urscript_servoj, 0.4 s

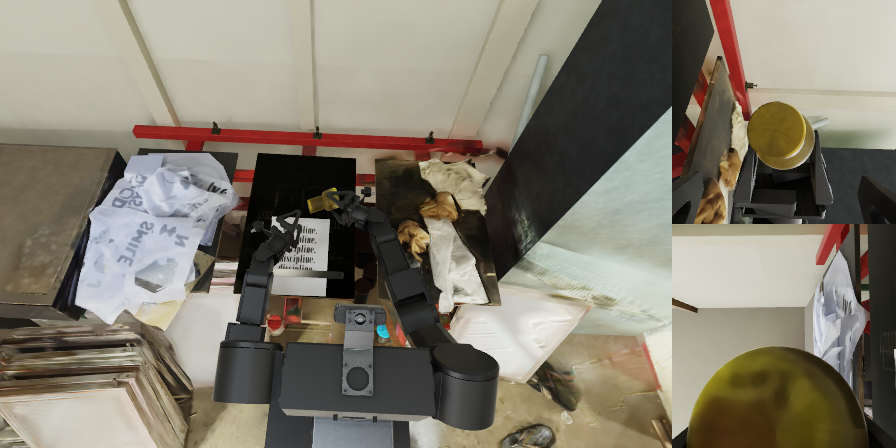R joints -37 -3 20 -55 -99 -1 45, 594 81 174, 44 90 0, 0 0 -100, 66. L joints 10 -14 -3 95 104 14 -27, 512 179 172, 86 -51 -1, 0 -1 100, 84. Camera -123 47 1238, 51 1 -86, 5 -100 2
servoj([-0.6466, -0.0590, 0.3500, -0.9616, -1.7312, -0.0231, 0.7816]) # right
rq_move(87) # right
servoj([0.1710, -0.2362, -0.0557, 1.6610, 1.8113, 0.2445, -0.4763]) # left
rq_move(40) # left

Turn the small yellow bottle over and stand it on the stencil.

rq_move(133) # right
servoj([0.2787, -0.1734, -0.1133, 1.5272, 1.7601, 0.2090, -0.4569]) # left
rq_move(38) # left
